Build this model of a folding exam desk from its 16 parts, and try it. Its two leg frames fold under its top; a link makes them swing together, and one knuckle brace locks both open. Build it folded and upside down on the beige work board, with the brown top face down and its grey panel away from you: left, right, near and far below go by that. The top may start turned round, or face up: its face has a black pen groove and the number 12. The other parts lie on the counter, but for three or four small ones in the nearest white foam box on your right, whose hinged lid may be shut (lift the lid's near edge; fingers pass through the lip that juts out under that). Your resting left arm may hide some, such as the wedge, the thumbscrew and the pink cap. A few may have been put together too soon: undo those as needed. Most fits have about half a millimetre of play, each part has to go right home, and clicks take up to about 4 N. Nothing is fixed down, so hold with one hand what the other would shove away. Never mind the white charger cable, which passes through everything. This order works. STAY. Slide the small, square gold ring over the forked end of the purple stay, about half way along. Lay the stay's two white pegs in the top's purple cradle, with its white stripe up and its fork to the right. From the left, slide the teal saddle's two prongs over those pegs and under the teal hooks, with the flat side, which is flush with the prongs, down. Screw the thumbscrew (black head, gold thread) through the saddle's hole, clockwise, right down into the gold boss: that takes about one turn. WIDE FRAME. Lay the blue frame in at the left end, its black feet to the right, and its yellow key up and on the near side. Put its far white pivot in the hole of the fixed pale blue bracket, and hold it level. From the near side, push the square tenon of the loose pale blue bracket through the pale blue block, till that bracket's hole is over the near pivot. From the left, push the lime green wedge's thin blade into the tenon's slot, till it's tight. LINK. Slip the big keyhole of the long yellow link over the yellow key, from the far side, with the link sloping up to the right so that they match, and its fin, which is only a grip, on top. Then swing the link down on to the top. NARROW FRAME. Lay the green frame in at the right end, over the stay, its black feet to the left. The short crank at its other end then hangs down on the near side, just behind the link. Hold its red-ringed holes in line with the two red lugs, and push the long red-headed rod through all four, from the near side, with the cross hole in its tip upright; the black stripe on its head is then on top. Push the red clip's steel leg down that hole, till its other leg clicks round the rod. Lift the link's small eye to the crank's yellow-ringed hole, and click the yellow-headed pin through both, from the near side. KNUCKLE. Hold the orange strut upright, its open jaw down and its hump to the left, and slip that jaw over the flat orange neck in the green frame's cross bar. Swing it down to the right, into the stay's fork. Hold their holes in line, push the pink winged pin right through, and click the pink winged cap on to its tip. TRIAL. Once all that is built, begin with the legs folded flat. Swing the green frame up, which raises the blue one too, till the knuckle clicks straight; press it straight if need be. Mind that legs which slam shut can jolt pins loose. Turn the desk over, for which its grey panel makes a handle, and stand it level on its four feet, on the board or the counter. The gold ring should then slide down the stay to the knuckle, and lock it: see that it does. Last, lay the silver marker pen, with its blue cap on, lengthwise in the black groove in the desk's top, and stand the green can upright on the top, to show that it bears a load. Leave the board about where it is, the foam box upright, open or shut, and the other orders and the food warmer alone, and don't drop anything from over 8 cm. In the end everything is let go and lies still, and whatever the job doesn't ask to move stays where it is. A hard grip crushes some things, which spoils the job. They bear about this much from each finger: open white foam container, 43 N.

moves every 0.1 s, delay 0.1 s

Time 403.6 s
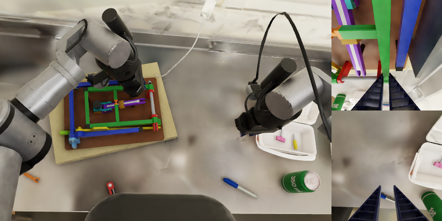C570 R590692299501600500600499508028e616602248 L511699336535594504486501599012e446633280

R530500499503501501500
R538500497
R523501499
R524501499502502500500
R531501498
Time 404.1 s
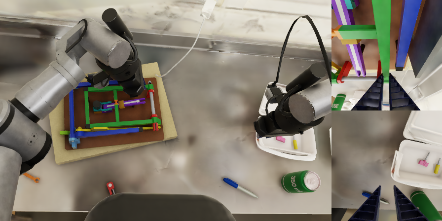C570 R603692298500600504600500508028e619599241 L511699336535594504486501599012e446633280

R539500497502502500500
R523500499
R525500498501502500500
R531501498502501500500
R540501497502503500500
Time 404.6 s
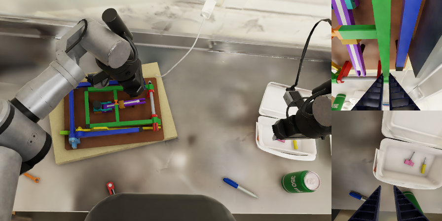C570 R618692296500600507600499507028e621597236 L511699336535594504486501599012e446633280

R524501498
R526500498502502500500
R531500498
R541500496502502499500
R525500499
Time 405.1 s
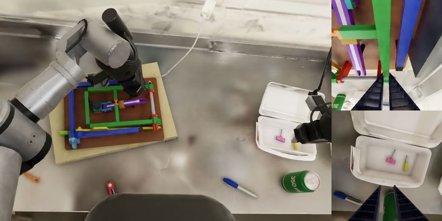C570 R634692295500599510600500506028e622598233 L511699336535594504486501599012e446633280

R523508498502503500500
R526516499502502501500
R531518496502502500500
R519510498e502511499
R509513498e502511499
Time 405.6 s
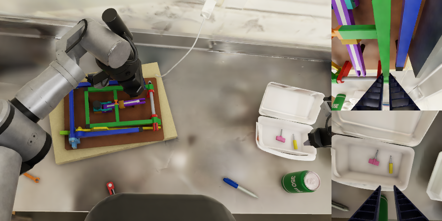C570 R645698294499599514600500504028e622601233 L511699336535594504486501599012e446633280

R501518500
R501518499501501500500
R503514499
R502511498
R501509500
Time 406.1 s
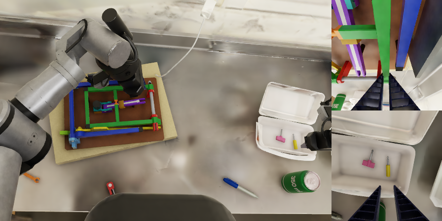C570 R645705294499599515600501503028e623605234 L511699336535594504486501599012e446633280

R501508500
R501508499501500500500
R502508499
R501508498
R501505500
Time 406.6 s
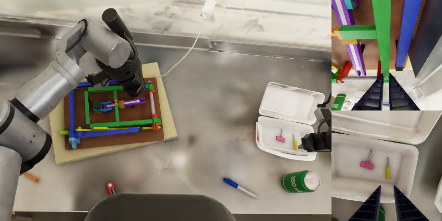C570 R645709294499599516600501503028e623606234 L511699336535594504486501599012e446633280

R502502499
hold
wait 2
R502508501
R502513502
R501514501500501500500
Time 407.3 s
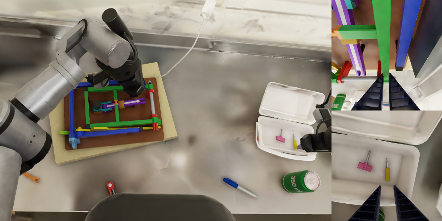C570 R645712295499599516600501503028e622609235 L511699336535594504486501599012e446633280

R502509501
R502507501
R501507501
R501508501
R501508501
